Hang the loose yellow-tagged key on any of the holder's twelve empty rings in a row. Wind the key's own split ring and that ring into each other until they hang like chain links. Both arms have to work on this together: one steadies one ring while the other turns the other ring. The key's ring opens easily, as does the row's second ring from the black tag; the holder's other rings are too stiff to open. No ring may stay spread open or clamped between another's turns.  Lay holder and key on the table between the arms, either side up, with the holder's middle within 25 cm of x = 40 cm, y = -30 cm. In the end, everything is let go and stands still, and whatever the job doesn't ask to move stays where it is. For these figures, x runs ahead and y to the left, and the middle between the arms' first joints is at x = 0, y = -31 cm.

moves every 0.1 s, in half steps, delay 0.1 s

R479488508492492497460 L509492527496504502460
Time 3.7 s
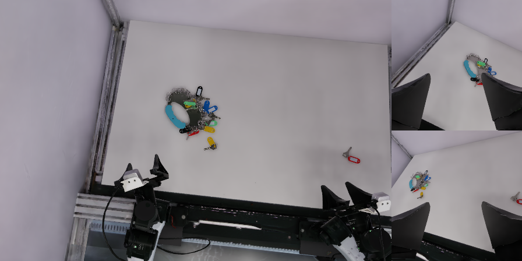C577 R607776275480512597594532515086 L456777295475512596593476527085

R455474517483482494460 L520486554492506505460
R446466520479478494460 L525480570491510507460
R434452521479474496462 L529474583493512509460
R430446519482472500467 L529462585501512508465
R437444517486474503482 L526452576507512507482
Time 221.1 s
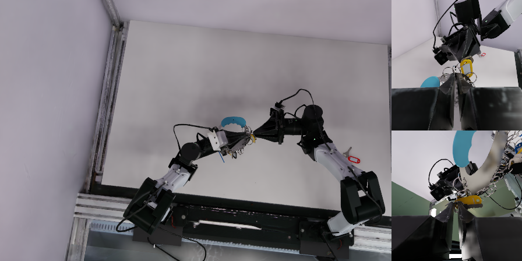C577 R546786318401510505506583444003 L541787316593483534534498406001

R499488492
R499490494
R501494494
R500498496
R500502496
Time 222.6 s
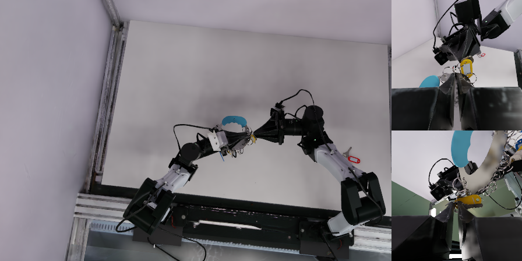C577 R546785318401510505505583445003 L541787316593483533534499406001

hold
hold
hold
hold
hold
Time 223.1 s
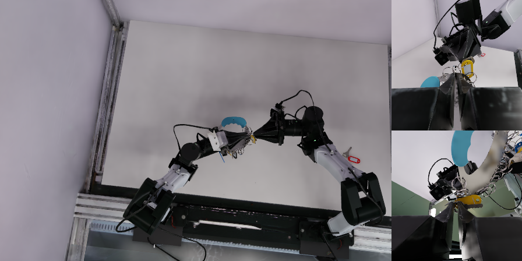C577 R546786318401510506505583445003 L541787316593483533534499406001

hold
hold
hold
hold
hold
R500496500
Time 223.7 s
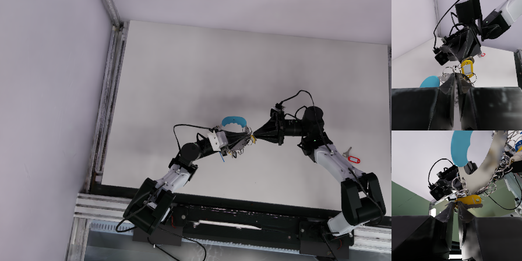C577 R546786318401510506505583445003 L541787316593483533534499406001

R500492500
R500488500
R500484500
R500488500
R500494502
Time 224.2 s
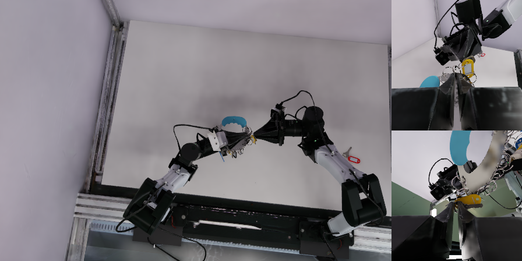C577 R546785317401510506505583444003 L541787316593483533534499406001

R498498502
R498502502
hold
R498504502
R498504502
R498504502
R500504502
R498504502
R500504502
R500504502
R500504502
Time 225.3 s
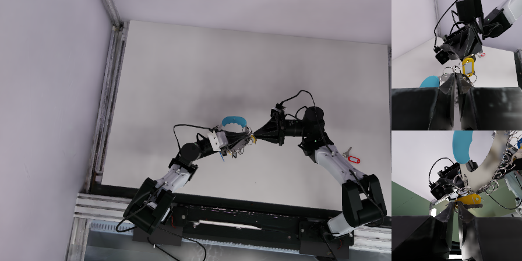C577 R546784317401510506505583445003 L541787316593483533534499406001

R500506502
R500506502
R500506502
R500506502
hold
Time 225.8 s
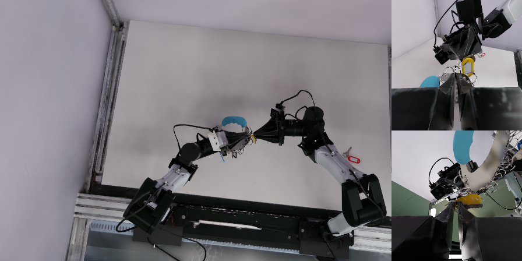C577 R546785317401510506505583445003 L541787316593483533534499406001

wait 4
L500500498
L502500498
L502500498500502500499
L502500498
L504500496
L504500496
L502500498
hold
hold
hold
L502500498
L502500498
L504500496
L504500496
L502500498
L502500498500502500499
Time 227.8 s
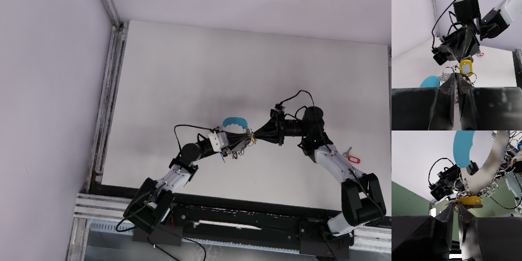C577 R546785317401510505505583445003 L541787315593483532533499405001

hold
hold
hold
hold
hold
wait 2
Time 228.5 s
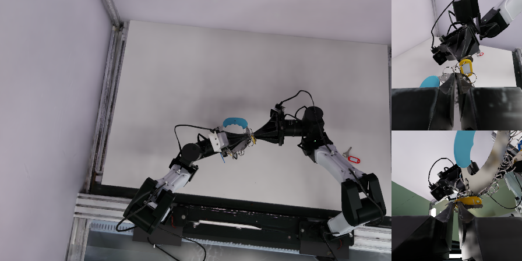C577 R546785317401510505505583445003 L542787315593483532532499405001

hold
L500496502
hold
L500496502
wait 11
R500498498
R502498498
R504496496
R504496496
R504498496
R501500494
R501502494
R501504494
R501504494
R501506494
R501506494
R501506494
R503506494
R503506494
R501506494
R501506494
R501506494
R501506494
R502504496
hold
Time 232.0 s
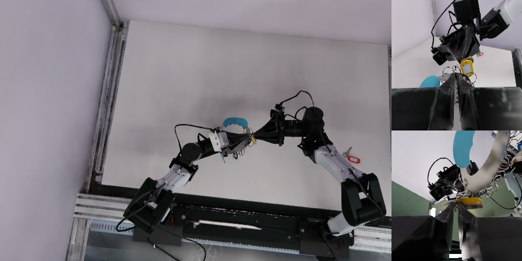C577 R546786317401510505505583445003 L542787315593484532532498405001

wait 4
R504496500
R506492497 L500500498
R509492493 L502500496
R513490491 L502500496
R513494493 L502500496
R512498495 L502504496
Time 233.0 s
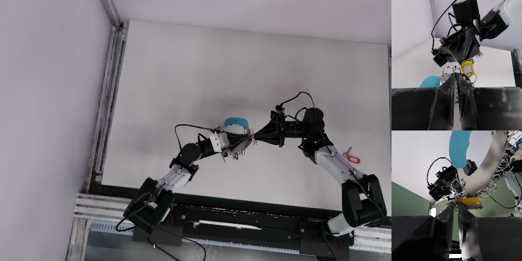C577 R547785316401510505506583444003 L542787314594483531531499405001

R510500497 L502504498
R510502497 L502504498500500500499
R508502497 L500504498
R508502497 L500504500
R508502497 L500504500
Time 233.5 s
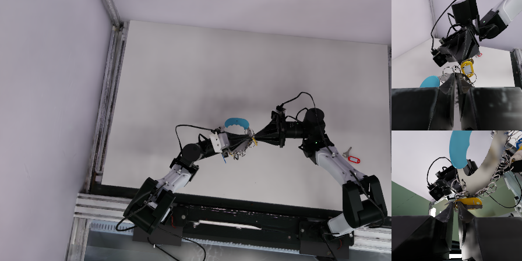C577 R547786316401510505506583444003 L542786314594483530530499405001

R508502497 L500504500
R508502499
R506500499
R504498500
hold
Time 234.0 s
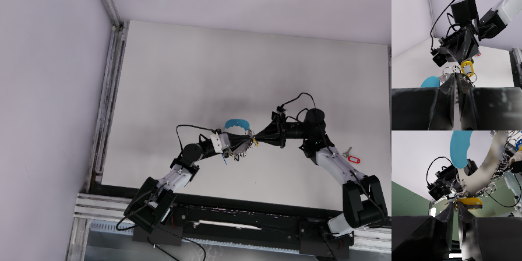C577 R547786315401510504506583444003 L543787314594483529530499405001

hold
hold
hold
hold
hold
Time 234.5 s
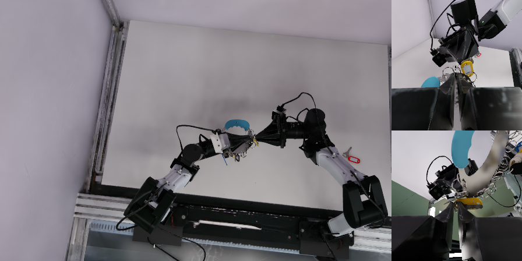C577 R548786315401510505506583445003 L543787313594483529530499404001

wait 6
R498498500
R496496498
R496490498
R496486498
R500484498
R500484498 L498504500
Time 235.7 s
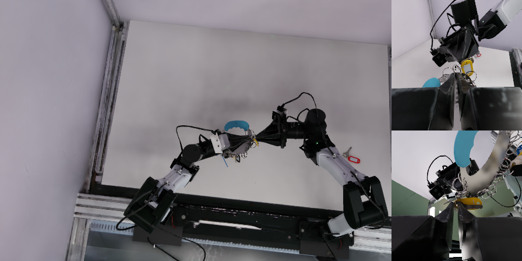C577 R548785315401510505505583445003 L543786313594481530530500405001

R498488498 L500506500
R493492495 L500508498
R491496493 L500510498
R489498493 L500510498
R489500493 L502508498
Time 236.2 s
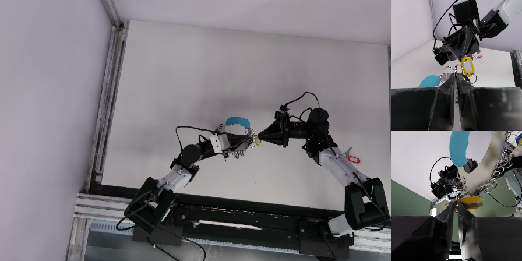C577 R549785316401510507505583444003 L543786314593481530531500405001

R489502491 L502508498
R487504493 L502506498
R487504493 L502504498
R487502495
R487502495
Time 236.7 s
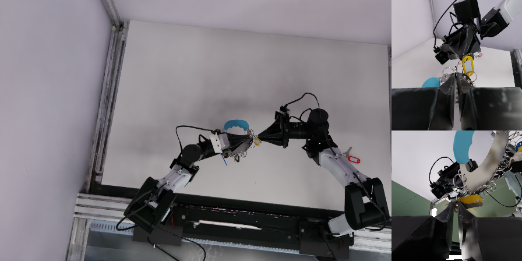C577 R550785315401510507505582444003 L543787314594482530531499405001

R487502495
R487504495
R487504495
R487504495
R490506497
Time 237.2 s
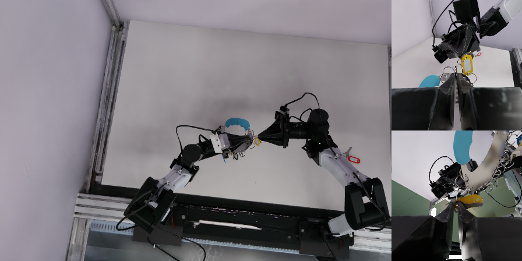C577 R550785316401510507504583445003 L543787313594483530530499405001

R492506497
R492506497
R496502496
R498498498
hold
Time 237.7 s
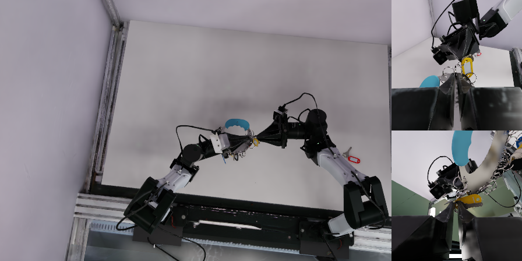C577 R548786315401510506505583445002 L543787313594483530530499405001

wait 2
L502498498
L504496496
L505496493500502500499
L507496491
L509498491
L509498491500504500499
L509498491
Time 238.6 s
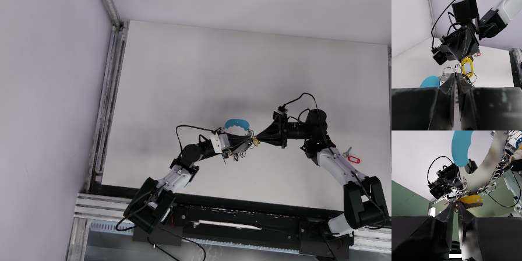C577 R548786315401510506505583445002 L543787313594483529530499405001

L507498493
L507498493
L507498493
L507498493
L507498493
L506498495
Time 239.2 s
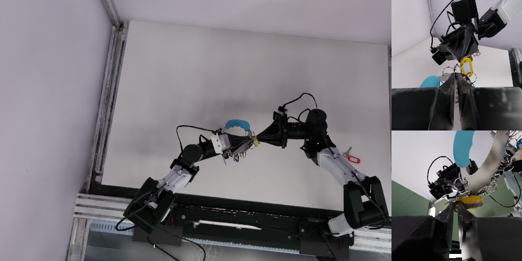C577 R548786315401510505505583445002 L543788313594484529529498404001

L504496498
L500496500
L498494502
L498496502
L498496502
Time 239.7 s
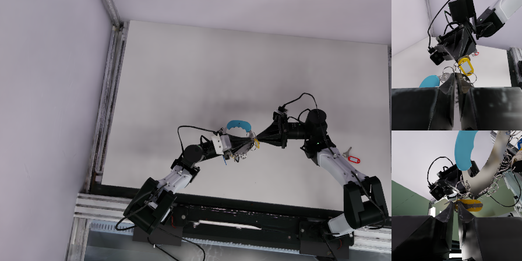C577 R548786315401510505505583445002 L544788312595484528528498404001

L498496502
L500496502
L500496502
L500496502
L500496502
L500496500
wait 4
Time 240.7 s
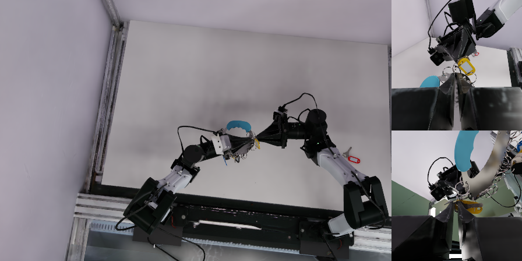C577 R548786315401510506505583445002 L544787312594483528528499404001

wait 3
R500494500
R500490500
R502488496
R505486491
R507488489
R507492487
R505500489
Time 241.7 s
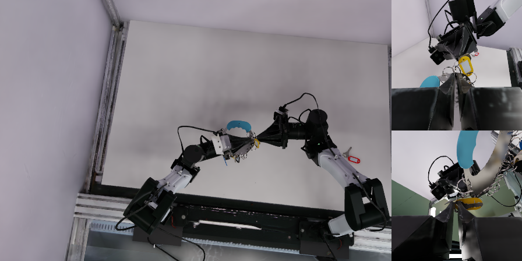C577 R549784314401510506505583445002 L544787312595483528528499404001

R505510489
R503514492
R503516492
R503514492
R503514494
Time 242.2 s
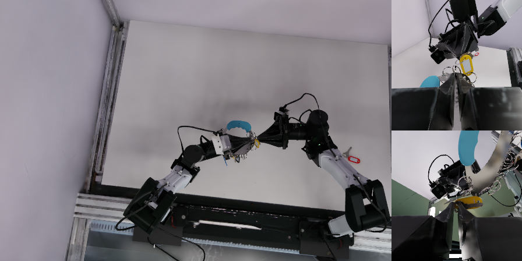C577 R549784314401510506505584445002 L544787312595483528528499404001

R503514494
R503514494
R503512494
R503512494
R502510496
R502506498
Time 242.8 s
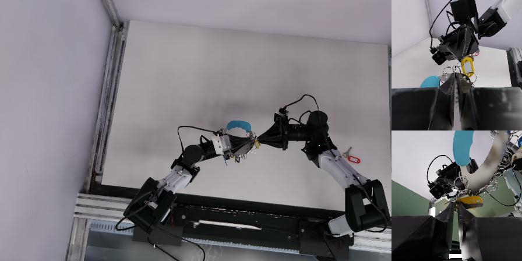C577 R549785313401510506505583444002 L544787312595483528528499404001

R500502498
hold
hold
hold
hold
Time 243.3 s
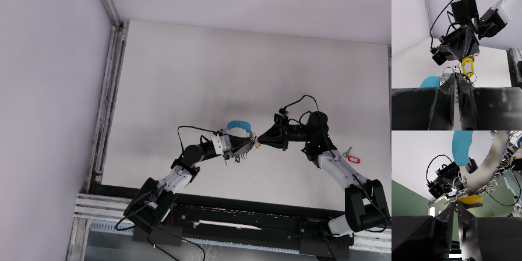C577 R549786313401510505505583445002 L544787312594483528528499404001

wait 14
L502500500
R500502500
L502500500
R500502500 L502500500
hold
hold
hold
hold
hold
hold
hold
hold
hold
hold
L500500498
L502500498
hold
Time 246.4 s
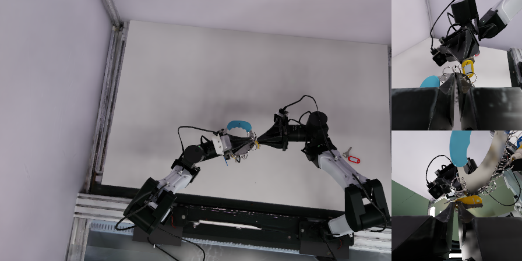C577 R549786313401510505505583445002 L544787312594483528528499404001

L502502496500502500499
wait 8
L502500498
L504500496
L504500496
L505500493500504500499
L505500493
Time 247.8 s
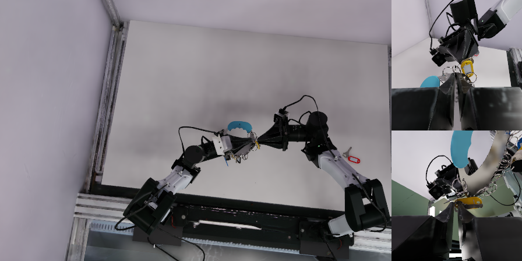C577 R549786313401510505506583445002 L545787311594483528528499404001

L505500493
L505500493
L505500493
L505500493
L505500493
L505500493
L504500496
R500498504 L504500496
R500498504 L502502496
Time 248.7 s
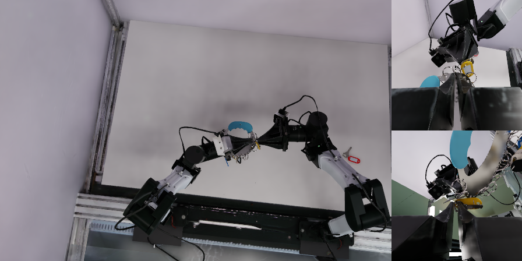C577 R549786312401510504506583444002 L545787311595483528528499404001

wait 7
R498496502
R498496502
R498496502
R500496502
R498496502
R498494502
R498496502
R500494504
R500496504
R500494504
R498494502
R498494502
R500494504
R500494504
R500494504
R500494502
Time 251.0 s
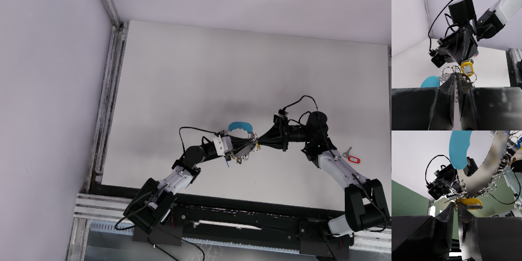C577 R549786312401510504506582444002 L545787311595483527528499404001

R500494502
R500494502
R500494502
R500494502
R500496502 L500504500
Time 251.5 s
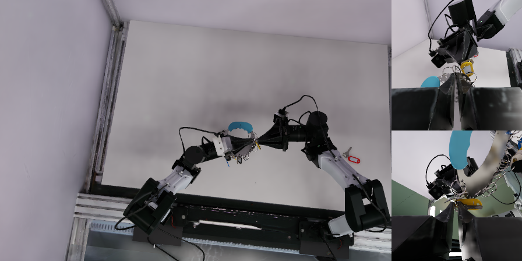C577 R549785312401510504506583444002 L545786311595482527528500404001

R500496502 L502504500
R500496502 L502506500
R500496502 L502506500
R500496502 L502504500
R500496502 L502504500
R500496502 L500506500
R500496502 L500506500
L500506500
L500506500
L500506500
L500506500
L500506500
L500506500
L500506500
L498506502
L498506502
L496506504
R500500500 L496508504
L496508502
L498508502
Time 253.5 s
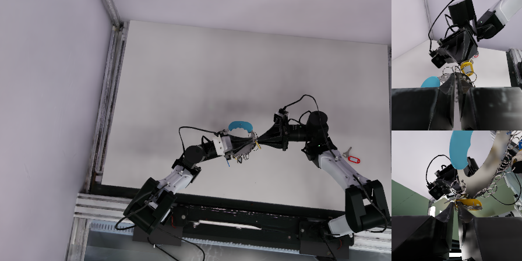C577 R549785313401510505506583444002 L545786311595482527527500404001

L498508502
L498508502
L498506502
L498506500
L498506500
L498506500
L498506500
L498506500
L498506500
L498506500
L498506500
L498506500
L498506500
L498506500
L498506500
L498506500
L498506500
L498506500
L500506500
L500506500
L500506500
L500506500
L498506500
L500506500
L500504500
R502502498 L498504502498496500499
L498504502
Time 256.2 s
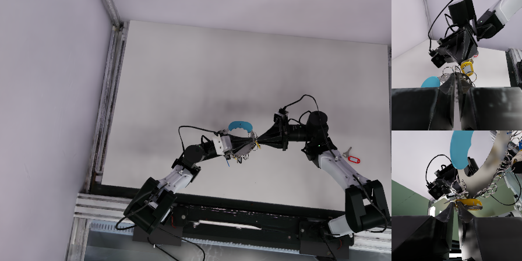C577 R549785313401510505506583445002 L545786311595482526527500404001

L496504502
R502508498 L497480512506494495499
R499512494492498499499 L497454524515490488499
R499514494492498499499 L495448529517486486499
R499514494492498499499 L495444529519486486499
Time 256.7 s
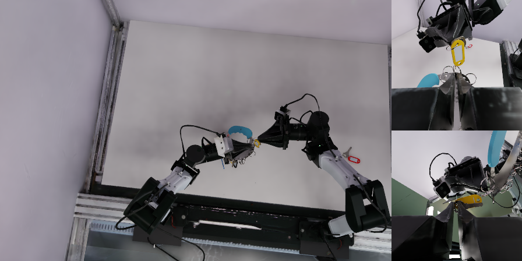C577 R549784314401509507504585448002 L545794308597491523523493403001

R499514494492498499499 L497444526519488486499
R499514494492498499499 L497446524519490486499
R499514494492498499499 L498448518519492486499
R499512494494498499499 L499454514515494488499
R499514494494498499499 L499470510511496493499
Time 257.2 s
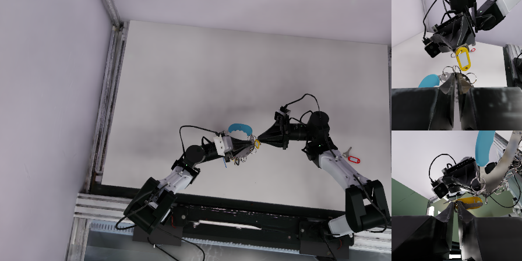C577 R549784314401509507504585447002 L545789310595485527526497404001

R499512494494498499499 L499484506506498497499
R499512494494498499499 L498494502
R498508496
R498506496
R498506496
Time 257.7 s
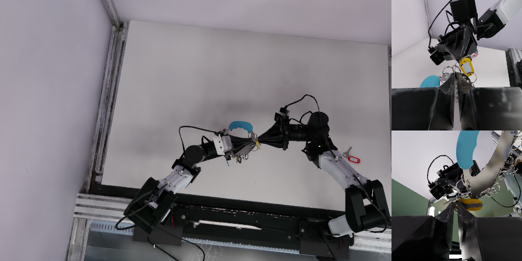C577 R549785313401509507504584446002 L545787311595483527527498404001

R500506498
R500504498
L500502496
L502504496
L502504498
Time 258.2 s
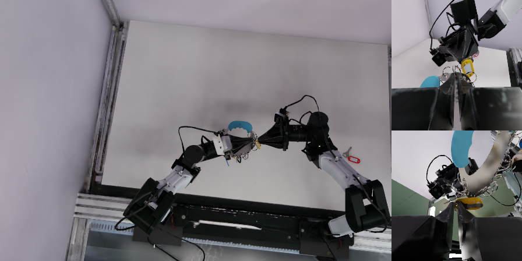C577 R549785313401510506505583445002 L545786311595483527528499404001

L502504498
L502504498
L502504498
L502504498
L502504498
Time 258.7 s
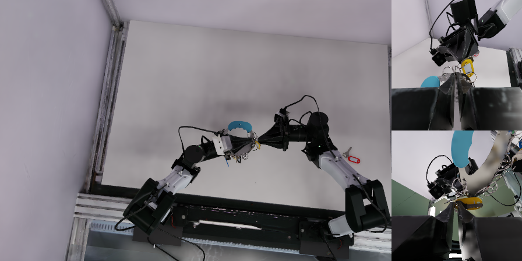C577 R549785313401510506505583445002 L545787311595483527528499404001

L502504498
L502504498
L502504498
hold
hold
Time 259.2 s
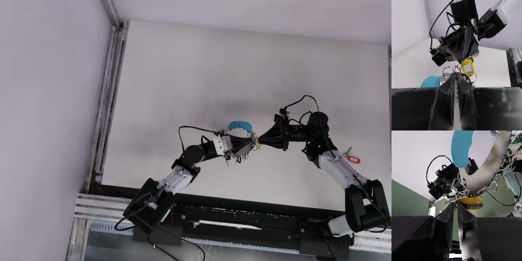C577 R549785313401510506505583445002 L545787311595483528528499404001

hold
hold
hold
hold
hold
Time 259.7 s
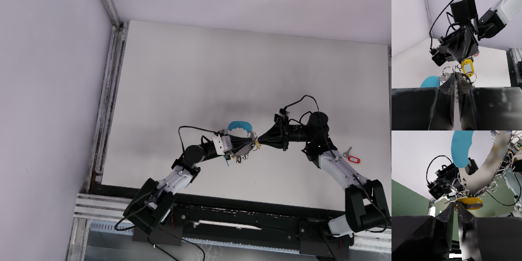C577 R549785313401510506505583445002 L545787311595483528528499404001

hold
hold
hold
hold
hold
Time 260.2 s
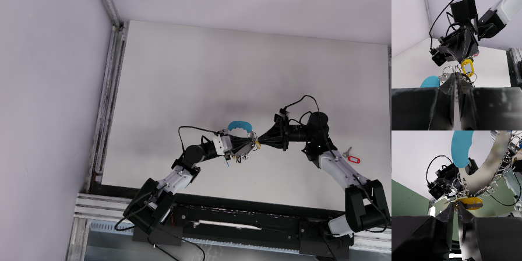C577 R549785313401510506505583445002 L545787311595483528528499404001

hold
hold
hold
hold
hold
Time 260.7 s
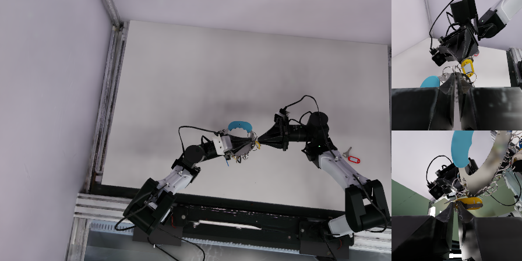C577 R549785313401510506505583445002 L545787311595483528528499404001

hold
hold
hold
hold
hold
hold
hold
hold
hold
R502500502
hold
hold
R502500500
R502498500
R502498500
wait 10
R502498502
L500500498
R504498502
L502500498
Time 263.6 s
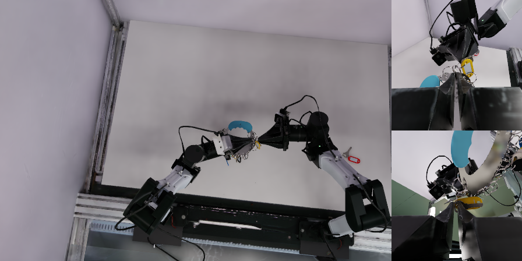C577 R550785313401510506505583445002 L545787311595483528528499404001

L500500498
R500496500 L502500496
R500496500
R500496500
R498496500
R498496500
R498496502
R498496502
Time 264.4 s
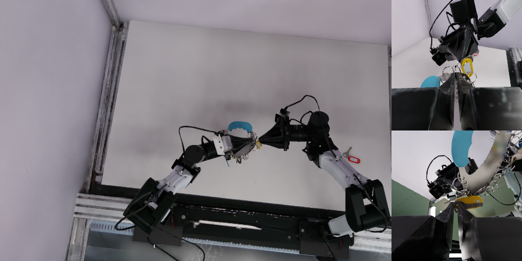C577 R550785313401510505505583444002 L545787311595483528528499404001

R498496502
hold
hold
hold
L498498502
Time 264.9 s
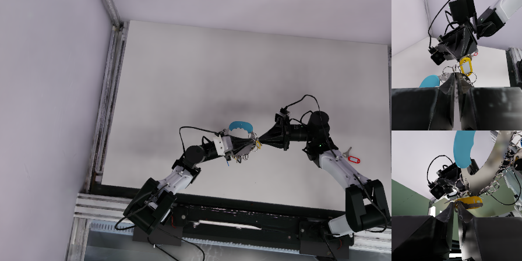C577 R550785313401510505505583444002 L545787311595483527528498404001

hold
hold
hold
hold
hold
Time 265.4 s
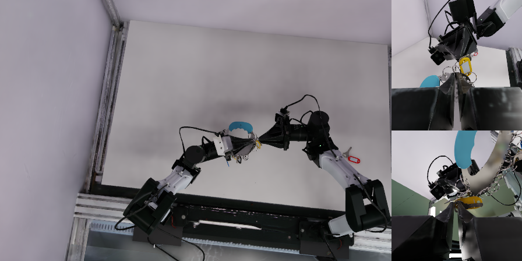C577 R550785313401510506505583444002 L545787311595483527528499404001

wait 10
R500500500
R500502498
hold
R500504498
R500506500
R500506500
R502506500
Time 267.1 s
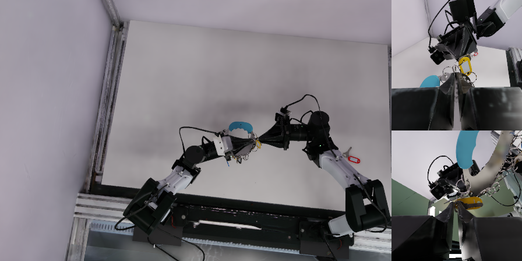C577 R550785313401509506505584446002 L545787311595483527528499404001

R502506498
R500506498
R500506498
R500506498
R502506500
R500506498
R500506498
R500506498
R500506500
R500506498
R500506498
R500506498
R502506500
R500504500
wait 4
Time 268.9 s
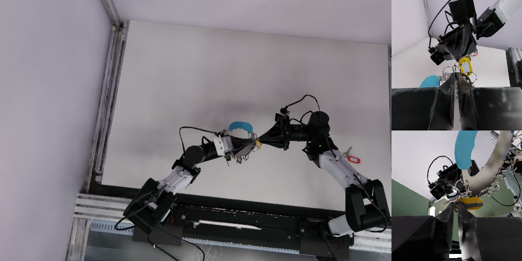C577 R550785313401510506505584445002 L545787311595483527527499404001

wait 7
R502498500
R502494500
R504492498
R505492493
R507492491
R509494489
R509494489
R507494491 L498496502
R507492491 L498492500
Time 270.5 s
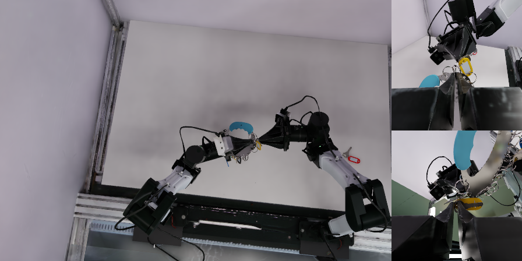C577 R550786313401510506505583444002 L545788310595485527527498404001

R507492493 L498492502
R507492493 L498492502
R505494493 L498492502
R507494493 L498492502
R507494493 L498492502
R505494493 L498492502
R505494493 L498492502
R505494493 L498492502
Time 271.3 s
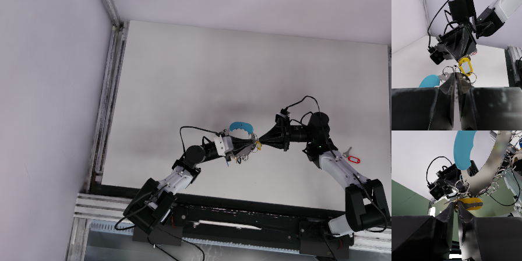C577 R550786313401510506505583445002 L545788310595485527527498404001

R505494493 L498492502
R503494494 L498492502
R501496494 L498494502
R500498496
hold
